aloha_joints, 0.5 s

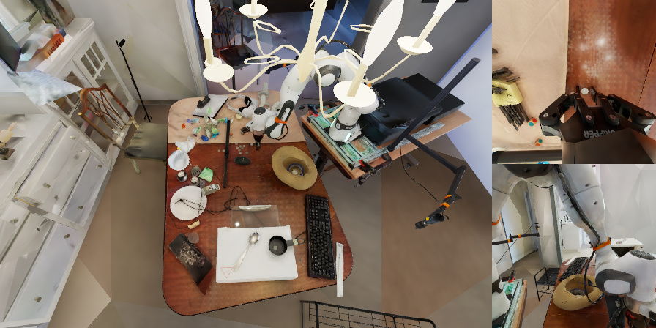R joints -22 43 0 -119 3 163 -5, 518 -217 13, 0 0 -100, 35 94 0, 31. Camera 991 578 1195, -24 -49 -84, -90 43 0
[-0.385, 0.753, -0.006, -2.070, 0.055, 2.840, -0.081, 0.36]

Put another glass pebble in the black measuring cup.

[-0.386, 0.747, -0.005, -2.078, 0.055, 2.843, -0.082, 0.00]
